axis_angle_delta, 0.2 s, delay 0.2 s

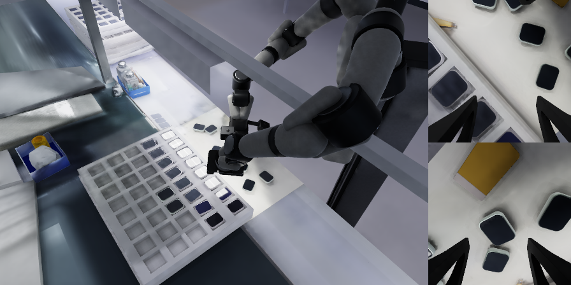R 317 25 39, 1 0 -100, -24 97 0, 61. L 314 206 105, 10 -46 -89, -98 -20 0, 62. Camera 170 806 846, 20 -67 -71, -96 -29 0

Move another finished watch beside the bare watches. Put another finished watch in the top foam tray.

right position: 3.8 -2.9 -0.1; rotation: -0.01 0.03 -1.00 13.4; gripper: 6.3
left position: -4.8 -3.6 0.2; rotation: -0.09 0.00 -1.00 12.5; gripper: 6.2
